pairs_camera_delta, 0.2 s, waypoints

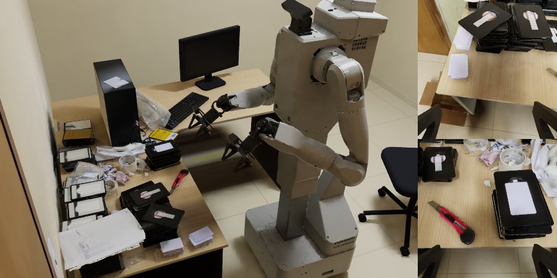R -76 -35 2076, -75 66 12, -34 -53 78, 89. L 88 105 1764, -70 71 4, -47 -50 73, 89. Base. Head 0 29. Camera 1349, 0 -83 -56

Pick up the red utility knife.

R: position x=+0 y=+0 z=+0 | L: rotation rx=+0.0 ry=+0.0 rz=+0.1 | base forward=+10 left=-2 turn_left=+0.0
